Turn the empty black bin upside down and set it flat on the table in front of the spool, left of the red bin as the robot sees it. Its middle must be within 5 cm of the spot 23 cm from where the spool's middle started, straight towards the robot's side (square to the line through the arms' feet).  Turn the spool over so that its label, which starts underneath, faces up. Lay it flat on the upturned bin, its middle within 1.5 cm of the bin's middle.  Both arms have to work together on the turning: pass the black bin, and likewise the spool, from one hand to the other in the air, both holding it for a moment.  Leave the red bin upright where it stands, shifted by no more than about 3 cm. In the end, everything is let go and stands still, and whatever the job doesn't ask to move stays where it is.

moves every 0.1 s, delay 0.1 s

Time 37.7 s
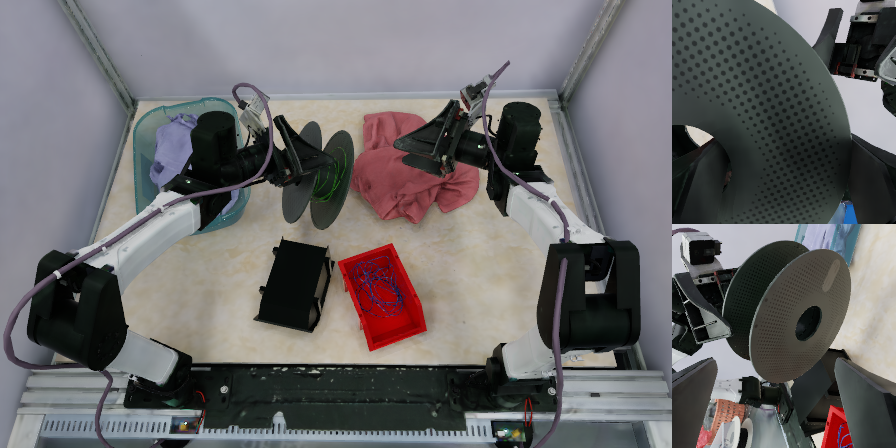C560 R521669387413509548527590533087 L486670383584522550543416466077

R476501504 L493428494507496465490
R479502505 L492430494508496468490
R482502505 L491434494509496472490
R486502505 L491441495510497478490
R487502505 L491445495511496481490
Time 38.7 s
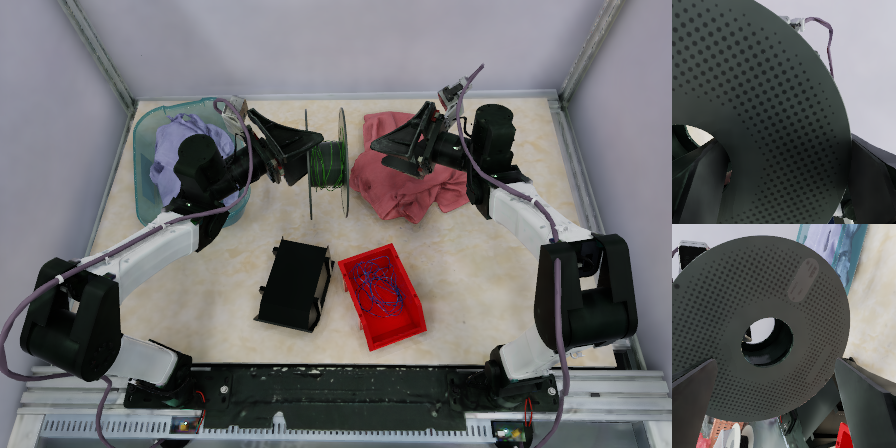C560 R511670388413510548528591532087 L485656382583493556507403476077

R489499504 L491456493511496487490
R491498504 L493459493511497489490
R493497504 L494460492511498491490
R493497503 L494462492511498491490
R493497503 L494464492511498492490
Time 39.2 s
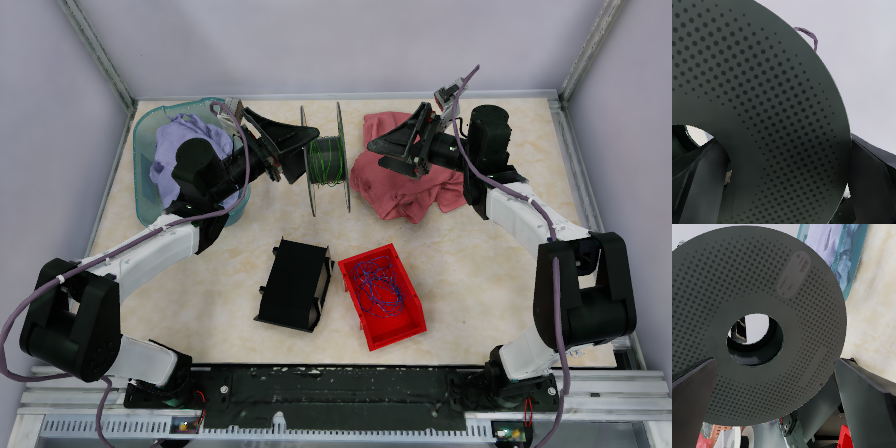C560 R510670388413510548528591532087 L484654382581488558502403478077

R494497503 L495466492511498493490
R496495502 L496474494510499495490
R498494502 L498485497506499497490
R500495501 L499494501503500498490
R500497500 L500500502
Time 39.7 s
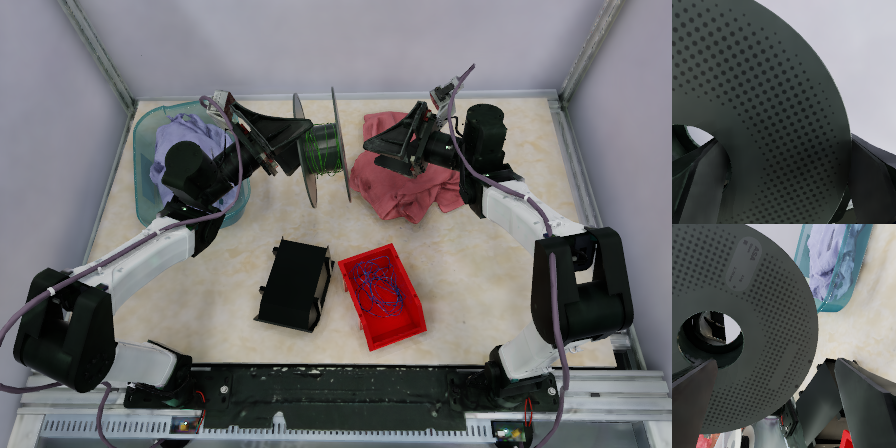C560 R508670388412509547527591532087 L483645380579478557496405468077

L500502502
L500505503
L501506503
L501506503
L501506503
L501506503
L500505502
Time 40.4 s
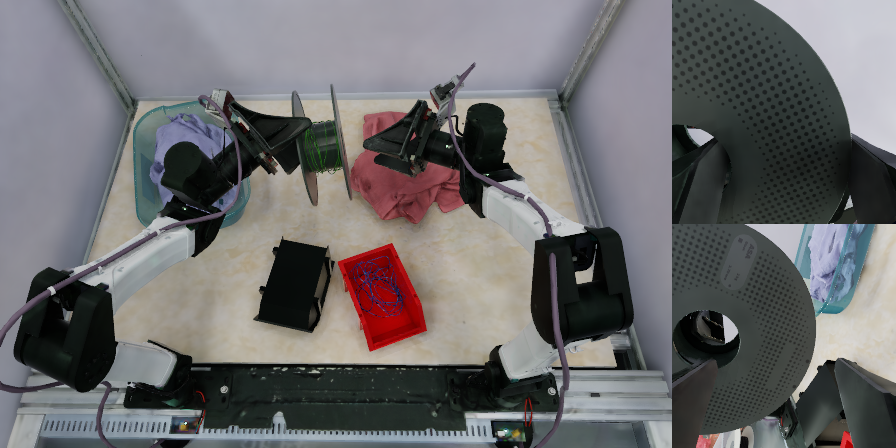C560 R508669388412509547527590533087 L482644380579476557495406467077

L500503501
hold
hold
R489500501500501498500
R478499503500502495500
R469502503500502495500
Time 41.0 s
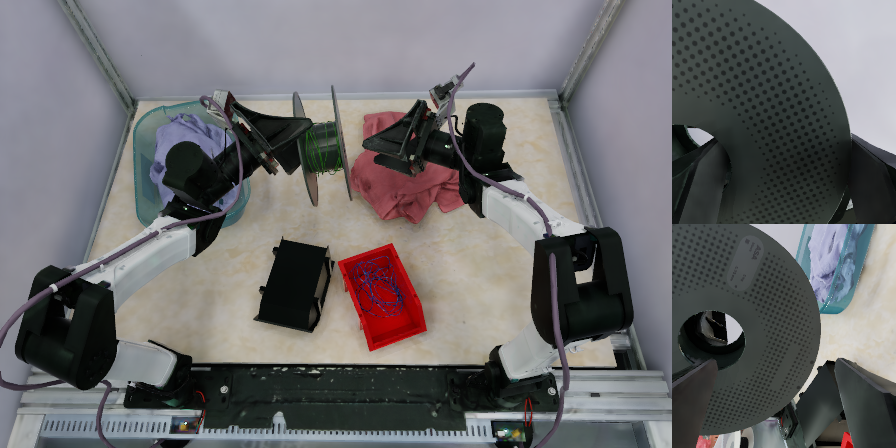C560 R507669389413509548527590533087 L483645380579477557495405468077

R467507504500502494500
R479524509499503496500
R490535514498503497500
R498536515498503498500
R495526510499500506500
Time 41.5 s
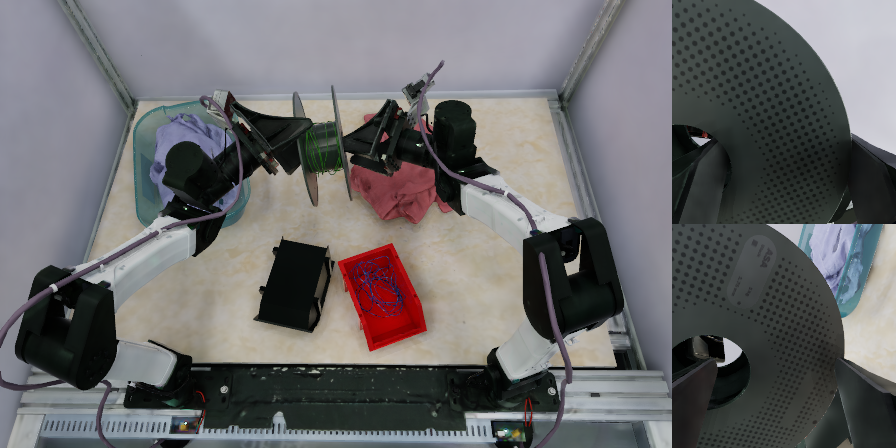C560 R496671389413512547530589533087 L483645380579477557495405468077

R492517504499498511500
R492512501499497512500
R488504496498495515500
R484497491497494518500 L500498498
R486497491497495515500 L501497498
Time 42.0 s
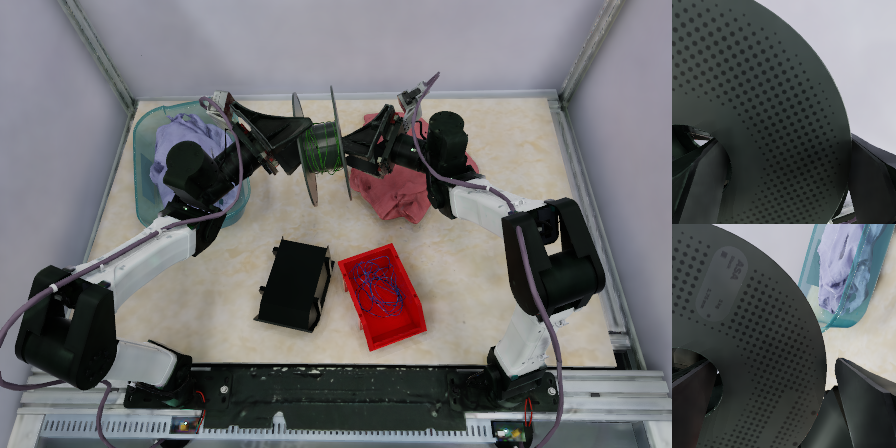C560 R493674392411502546519592533087 L482645381578478559496405469077

R492499492497496510500 L501497498
R498501494498498505500 L500497499
R501503496499499503500 L499497500
R502506496 L499498500
R501507496
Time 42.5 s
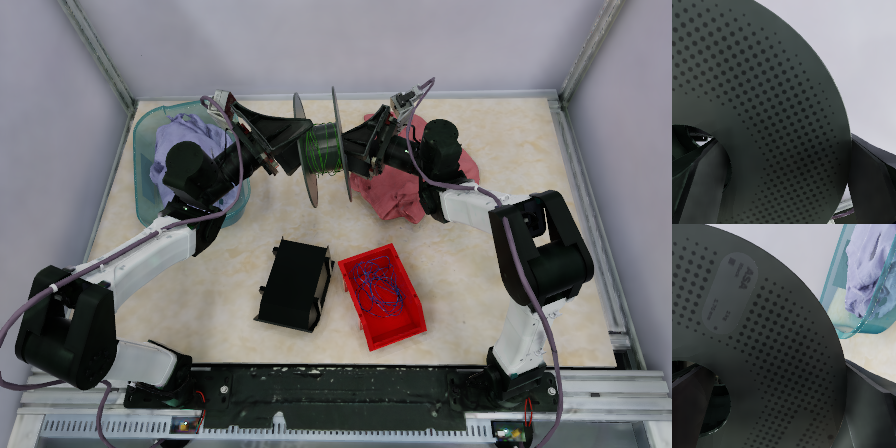C560 R490672391410494543509594532087 L483645380579477557496405468077

R501507497
R501507498
R501506499
R501505499
R501504500
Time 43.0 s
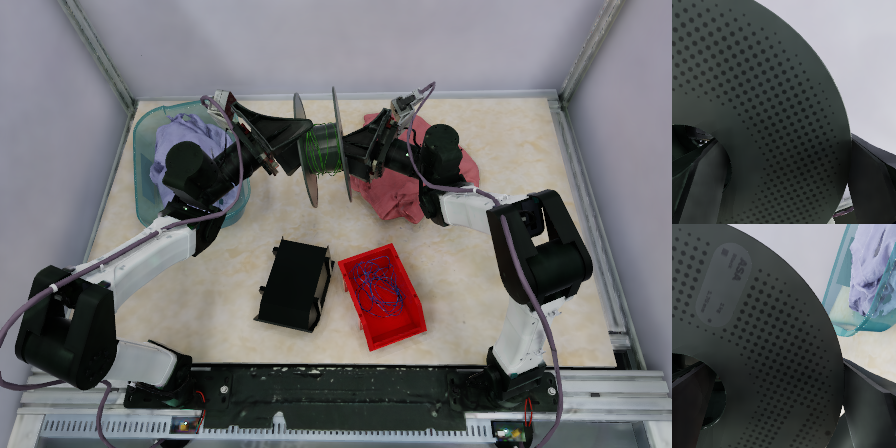C560 R490673390410492542507595532087 L483645380579477557496405468077

R501502501
R501502501
R501502501
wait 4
R500501501500500499460
R500501501500500499460
R500501501500500499460
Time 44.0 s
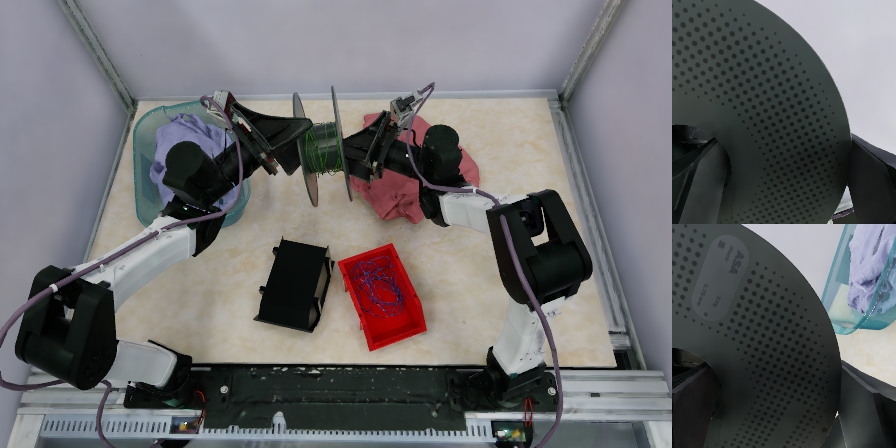C560 R490674390409493542507594532078 L483645380579477557495405469077

R500500501499500500460
R499500501499500500460
hold
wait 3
L500500500501500501514
L500500500501500501512
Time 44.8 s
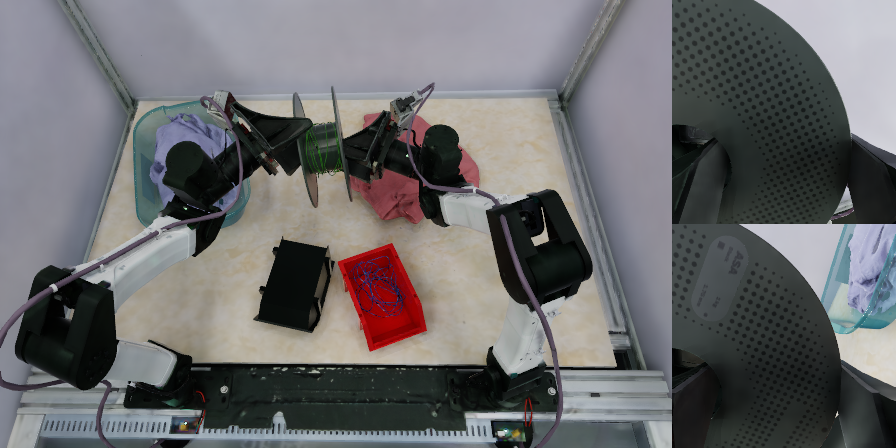C560 R490674390409493542507595531078 L483645380579477557495405469077

L500500500501500501511
R500496501 L501500499
R500494500 L501499499
R500494500
R500494500
R501495500 L486502497
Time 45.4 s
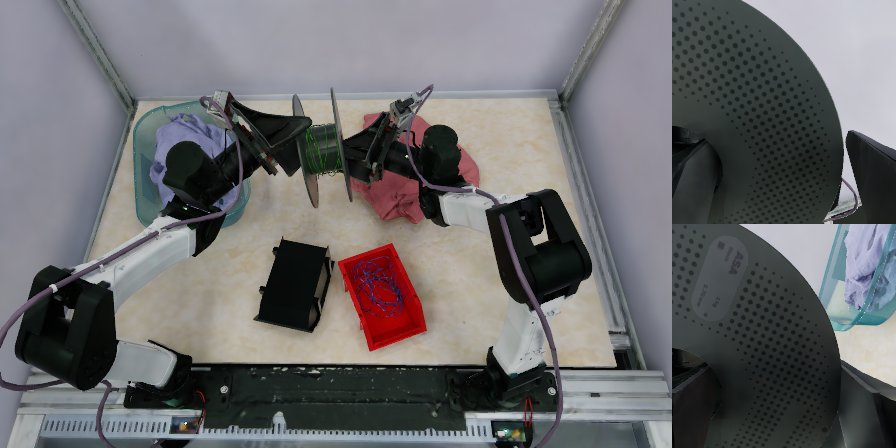C560 R490675390409495542508595529078 L483645381579478558496405469089

R501495500 L472504494
R500495500 L466506493
R500495500 L459508493
R500495500 L459512493
R500496500 L465516493496503499500
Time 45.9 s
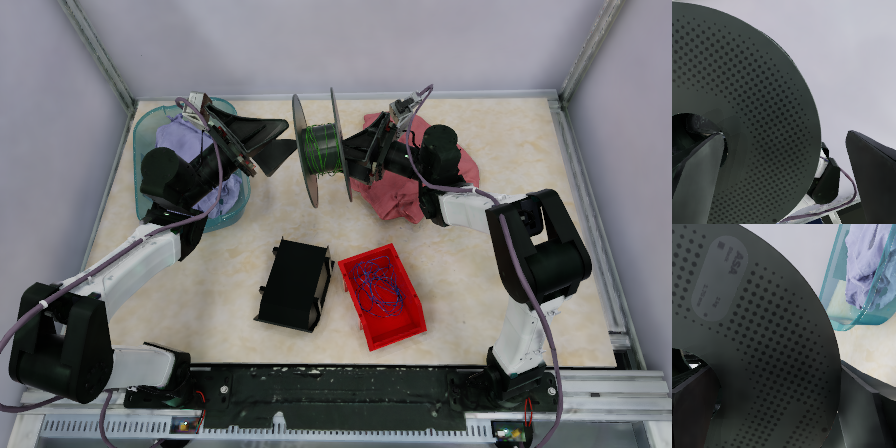C560 R490675390409495542508595529078 L472644379577475558497407463089

R498497494504500494490 L465522492494504501500
R495499489506499488490 L466525490494504503500
R495499486507499485490 L466525490495504504500
R492493480509498482490 L465526489498503509500
R490488477511497480490 L465528488500503513500
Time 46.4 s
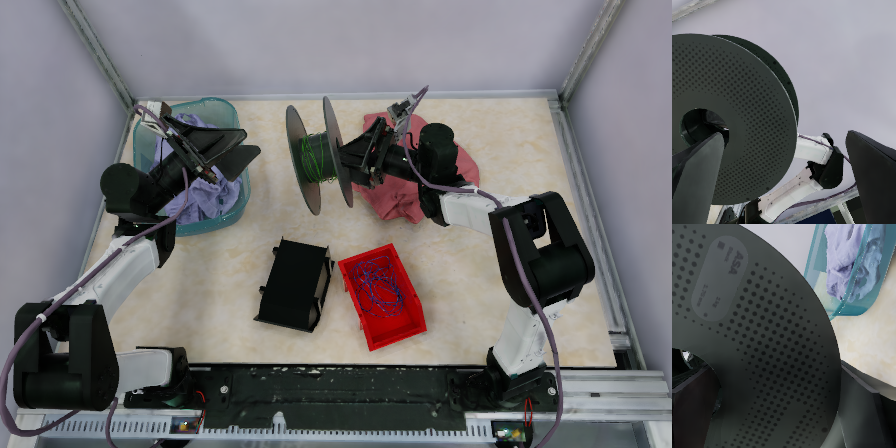C560 R490679388409504541518594530078 L456646377577474559501409459089

R492489480510497483490 L473528490499503512500
R493495479509497480490 L477530489501502516500
R494502477508498478490 L481532489502502518500
R493506474508498474490 L479534491504500521500
R492503471509497472490 L479536493503499522500
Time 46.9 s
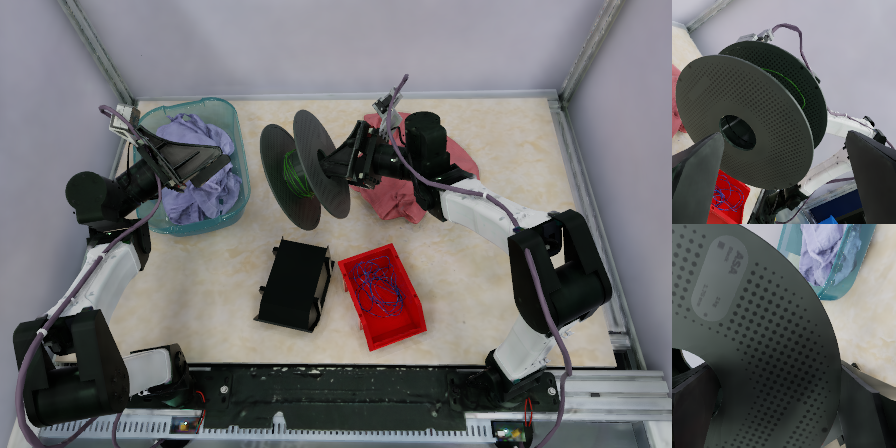C560 R486679383411521540538584540078 L445649373580482557518417448089

R493500471511496472490 L482537495503499522500
R496501472511497471490 L483536496502499522500
R498503472510497471490 L483532496503498521500
R500504472510498470490 L482531496504498521500
R500503472510498471490 L482532495504497521500
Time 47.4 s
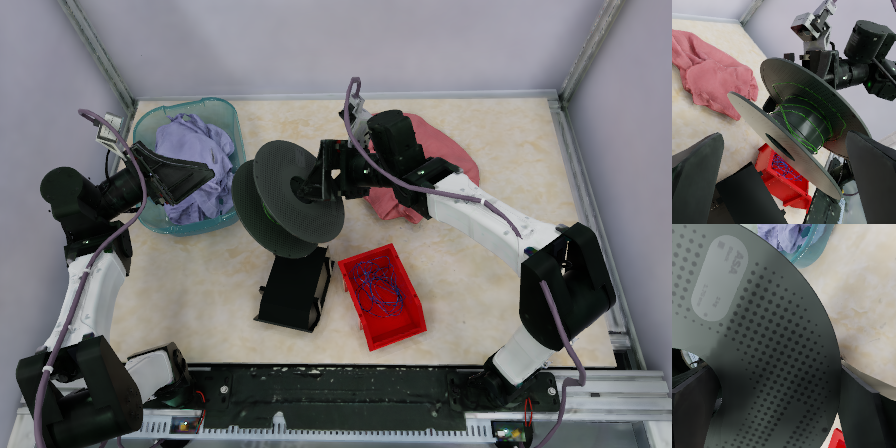C560 R481681373420546539560562550078 L438654370581495559543436436089

R501502473510498471490 L482534495503497521500
R501503475510498471490 L483534494503497520500
R501505477509499471490 L483534493503498520500
R501511478509499470490 L483534491503498520500
R502517478508499468490 L483533490503498520500
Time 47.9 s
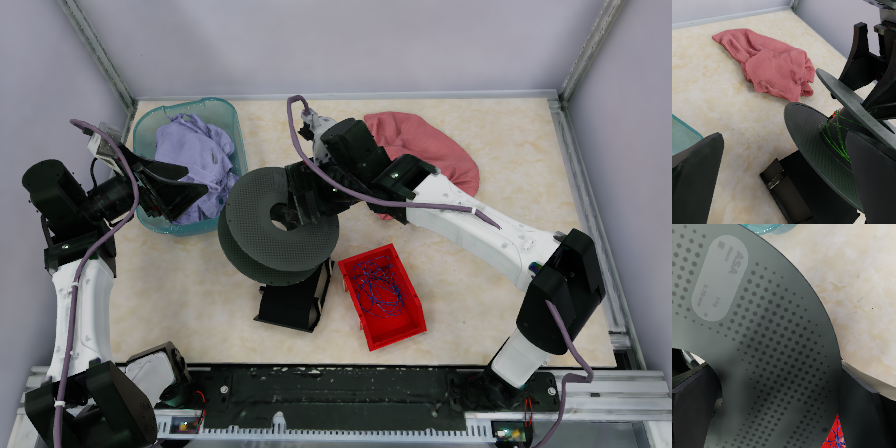C560 R477680364436564542573533560078 L432659369576507565562464430089

R504526479506499468490 L484532489503498519500
R506528482504500470490 L485530489503498518500
R509524487503501477490 L488527491500498513500
R512522493501502483490 L491523493498498509500
R511517497500502489490 L493520494496498506500
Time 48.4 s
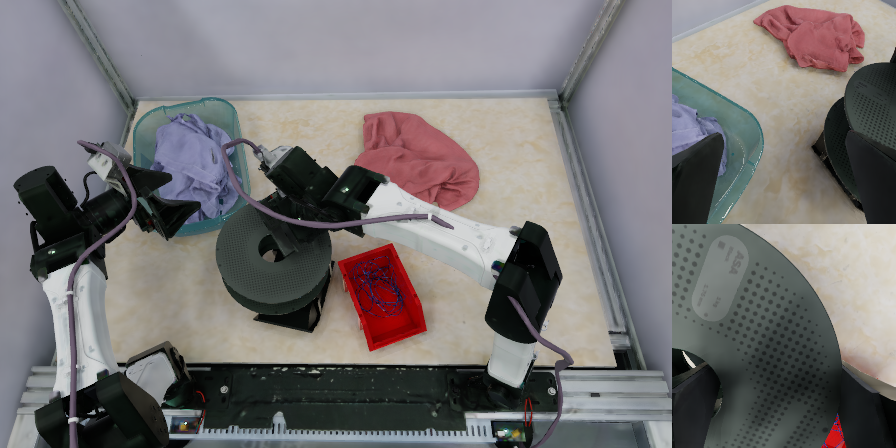C560 R474689356458580543576505564078 L426665366571516569571493429089

R508513500499501493490 L494518494496498504500
R505513499499501495490 L495517494495498502500
R505513498498500495490 L495516495494499501500
R505512498498500496490 L496516495493499499500
R505513498498500496490 L496517495492499499500
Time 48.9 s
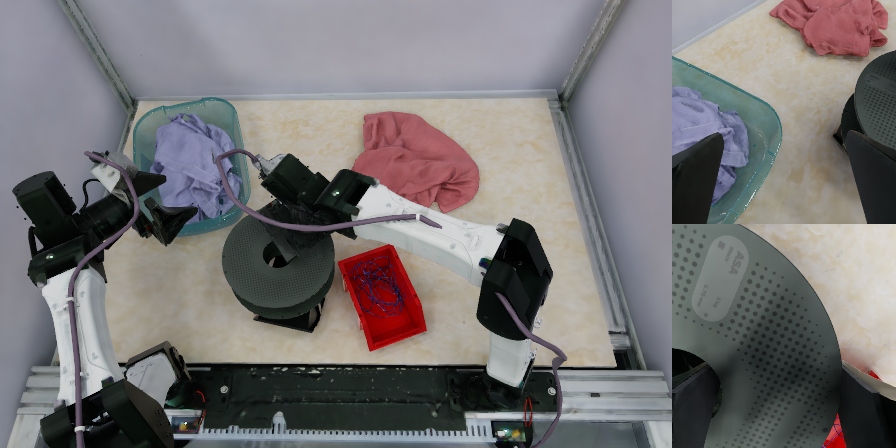C560 R475693356463583543577501564078 L424666365568519571572505430089

R505514497498500496490 L497516495493498498500
R505515497498500496490 L498515495492499498500
R505513497498500496490 L499514495492499497500
R506512497498500496490 L499515496491499495500
R506510497498500497490 L499515496490499494500
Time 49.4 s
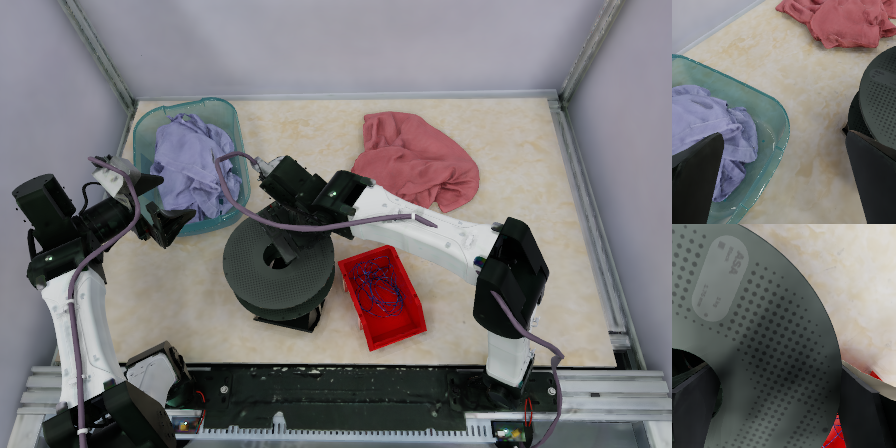C560 R475695356465583542577500564078 L423667365566520572572511431089

R506509497498500497490 L499515496490499494500
R506508497498500497490 L500514496490499494500
R506508497498500497490 L501511497492500495500
R505508496498500497490 L502507497495500496500
R505508497 L501503498498500498500
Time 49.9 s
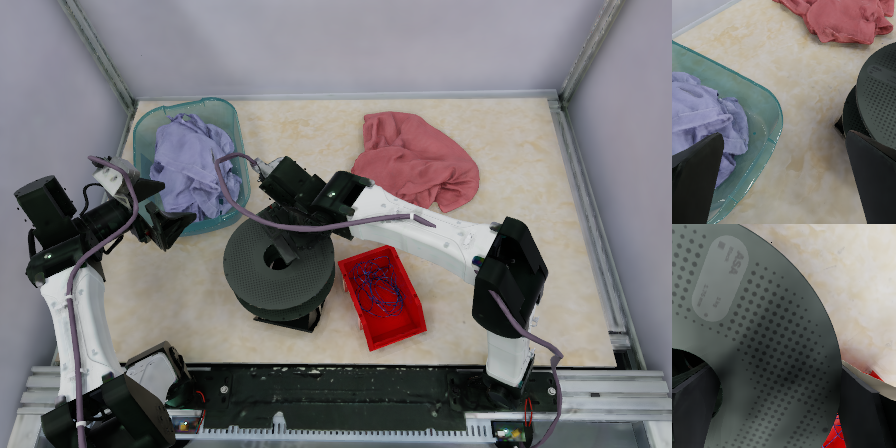C560 R475696356465584542577500564078 L423670364566523571573503431089

R504505497
R503503498
R502501499
hold
hold
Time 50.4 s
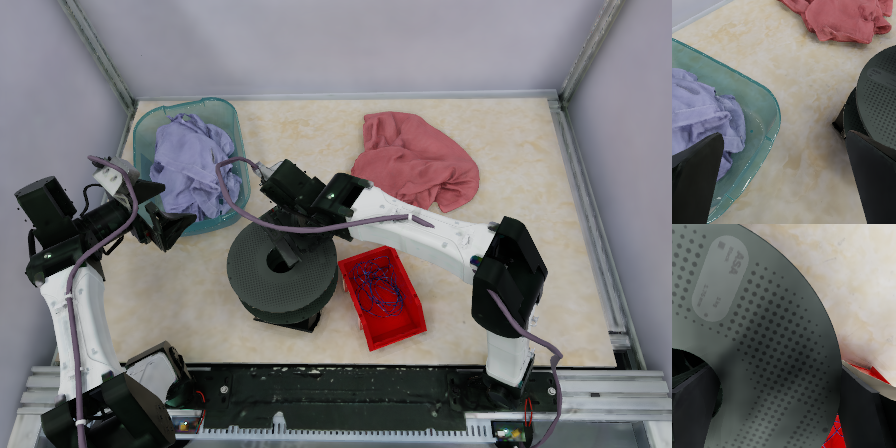C560 R476697355467585541577499564078 L423671364566523571573502432089

hold
hold
hold
hold
hold
hold
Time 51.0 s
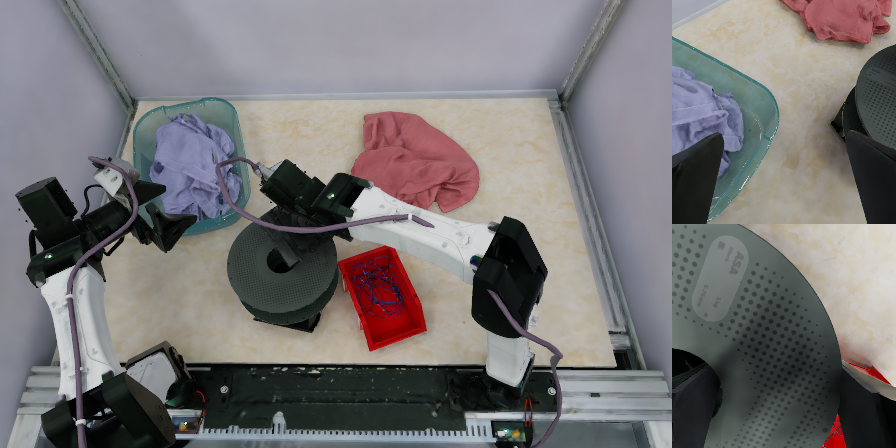C560 R477697355467585541577499564078 L423671364566523571573501432089

hold
hold
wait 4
R502504500
R503509500
R504511500
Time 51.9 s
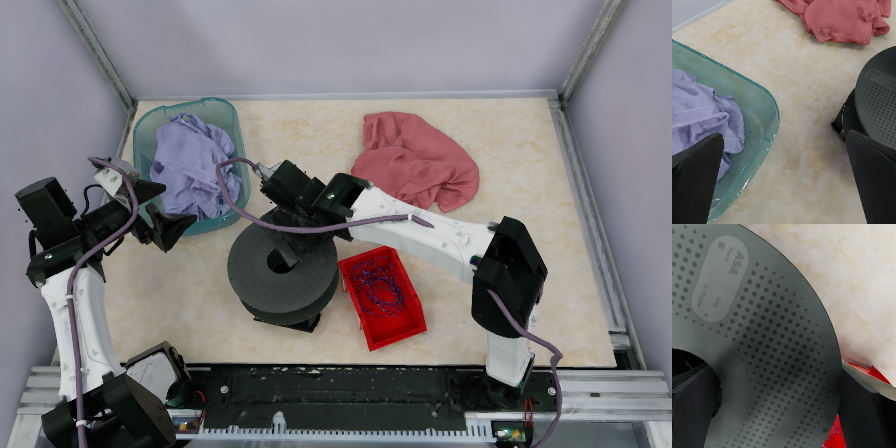C560 R477698355468586540577499564078 L423671364567522571573502431089

R501505502
R497500504503500504490
R495497505504500505490
R496499504503500504490
R498501502502500503490
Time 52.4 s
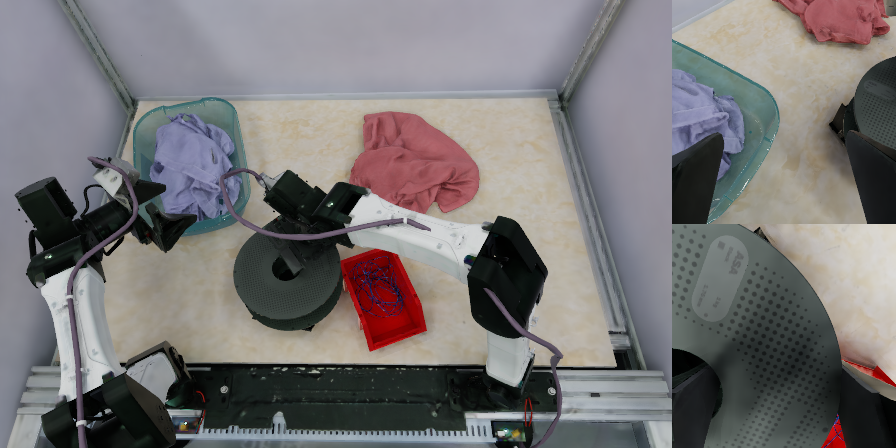C560 R478704354469586539577498564078 L423671364567522571573502431089

hold
hold
R503499500
R503499499
R504499499
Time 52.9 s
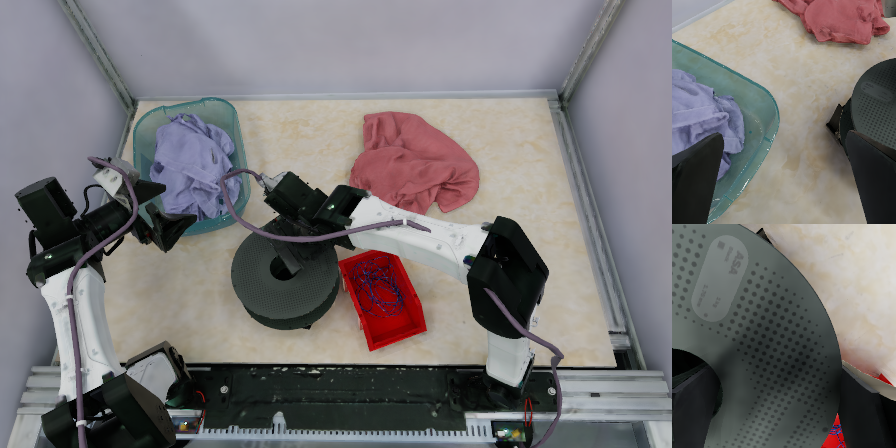C560 R477704355467585540577500564078 L423671364567522571573502431089

R503499499
R503499500
R503499500
R503499500
R503499500
R502499500
R502499500
R502499500
hold
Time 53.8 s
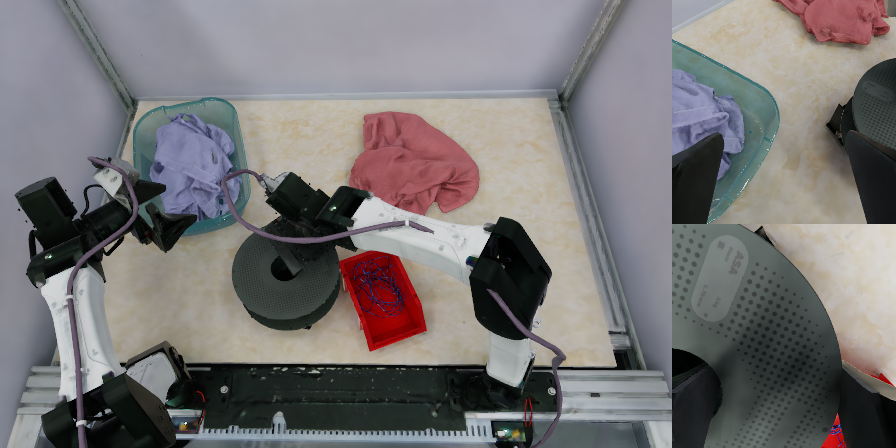C560 R477704354467585540577500564078 L423671364567522571573502431089

hold
hold
hold
R500499501501501500514
R500499501501501500510
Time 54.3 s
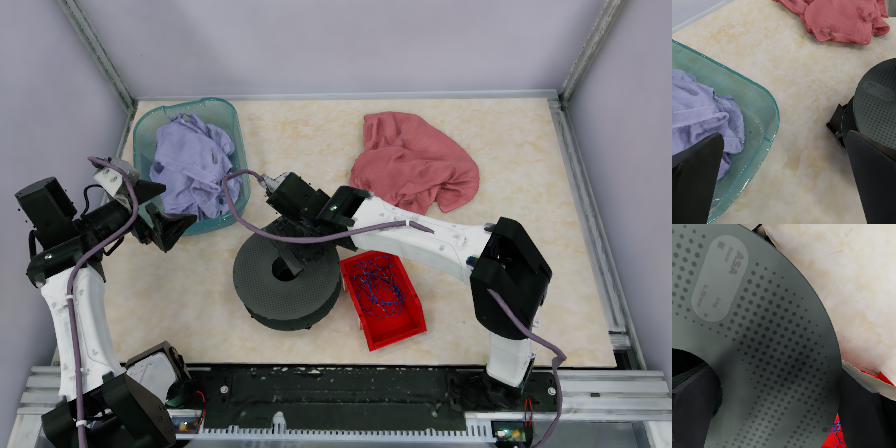C560 R478704354467585540576499564078 L423671364567522571573502431089

R500499501501501500510
hold
R499500501
R498501501
R498501501
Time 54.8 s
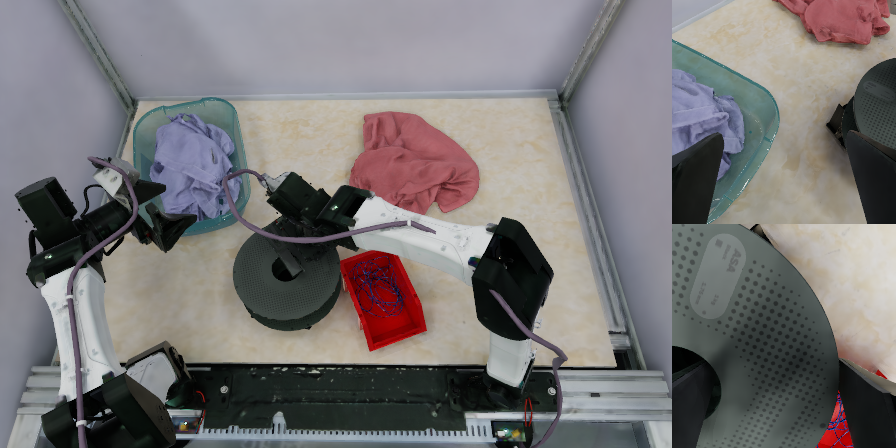C560 R478704354467585541577499564087 L423671364567522571573502431089

R498490500
R498479500
R498469500
R496460501
R501458499500500502500
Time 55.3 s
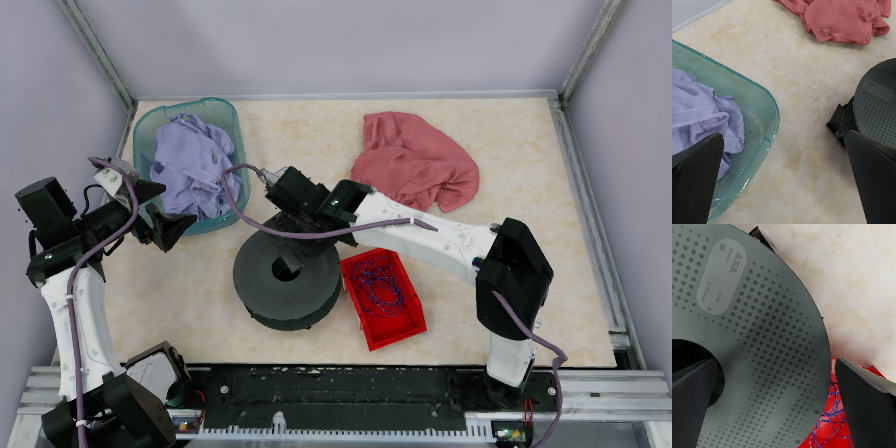C560 R478698355467585541577498564087 L423671364567522571573502431089

R508460496500500501500
R525462490503500503500
R538459484506499505500
R548456482510499508500
R552457483512500509500
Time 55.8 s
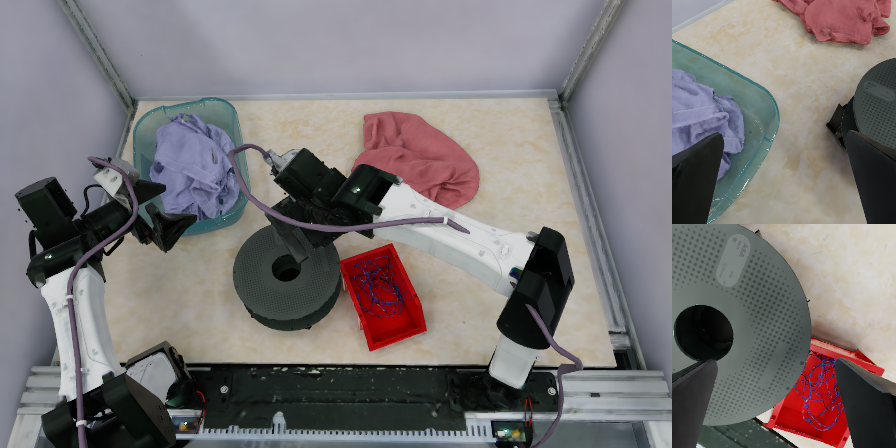C560 R484683352463581545577500564087 L423671364567522571573502431089

R534474492509500506500
R514491500505499502500
R497505506
R493514506499498496500
R493512505499499497500
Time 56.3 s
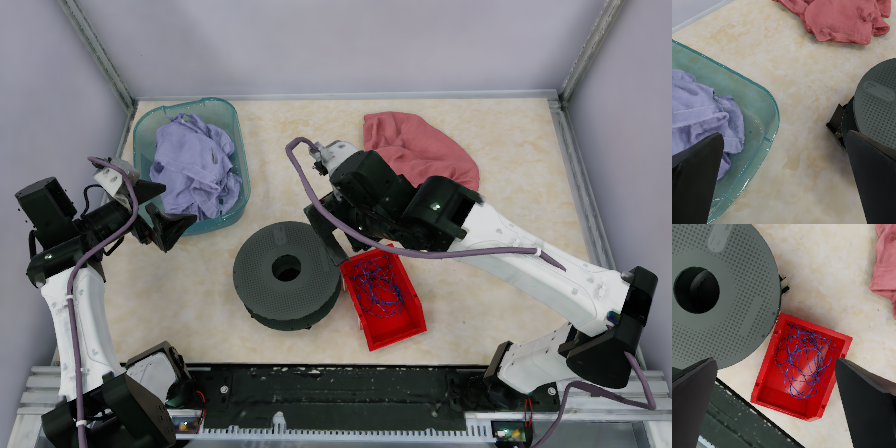C560 R496672347457573553578501563087 L423671364567522571573502431089

R494510505
R494508504
R496505503
R498501501
R499499500
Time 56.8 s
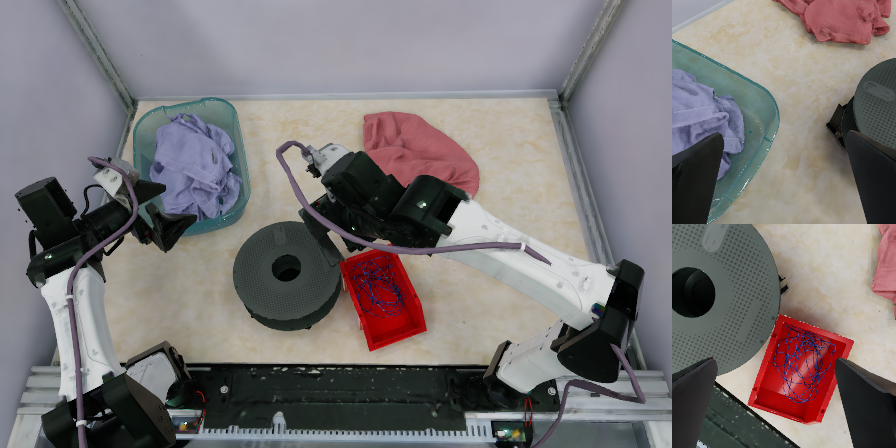C560 R495675349458575552577499564087 L423671364567522571573502431089

hold
hold
hold
hold
hold
